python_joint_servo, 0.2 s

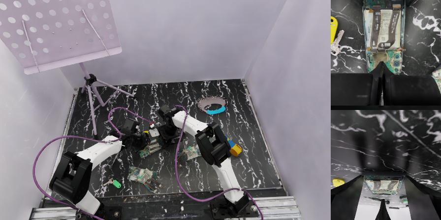R joints 34 131 102 -57 -11 101, 344 7 13, -5 18 -98, -92 -40 -2, 70. L joints -28 97 57 -23 18 35, 304 106 40, 22 -48 -85, -92 -39 -2, 0. Camera -93 -18 974, 56 0 -83, -4 -100 -3
right.servo_j([0.601, 2.293, 1.774, -0.993, -0.192, 1.769])
right.gripper.move(0.070)
left.servo_j([-0.490, 1.689, 0.992, -0.407, 0.322, 0.608])
left.gripper.move(0.000)

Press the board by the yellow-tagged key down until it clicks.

right.servo_j([0.602, 2.293, 1.770, -0.997, -0.193, 1.768])
right.gripper.move(0.062)
left.servo_j([-0.495, 1.669, 0.994, -0.396, 0.309, 0.589])
